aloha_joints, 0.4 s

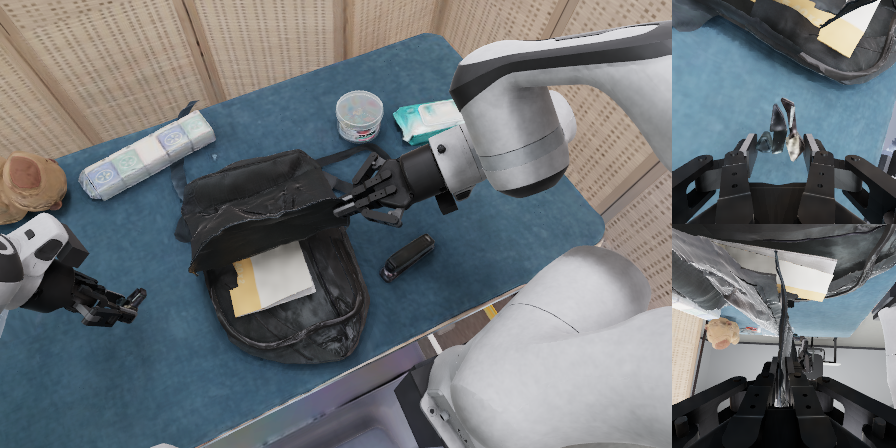R joints 22 -33 -43 -172 54 123 -5, 305 -143 220, 17 89 -42, -99 15 -7, 5. L joints 9 -10 3 -160 -28 133 51, 324 252 121, -13 -38 -91, -87 -41 29, 40. Camera -12 -5 805, 44 -17 -88, -38 -93 -1
[0.150, -0.182, 0.051, -2.787, -0.489, 2.323, 0.885, 0.48, 0.375, -0.572, -0.756, -2.997, 0.949, 2.151, -0.090, 0.06]

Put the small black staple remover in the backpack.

[-0.012, -0.380, 0.049, -3.021, -0.782, 2.299, 1.221, 0.01, 0.375, -0.572, -0.756, -2.997, 0.949, 2.151, -0.090, 0.00]
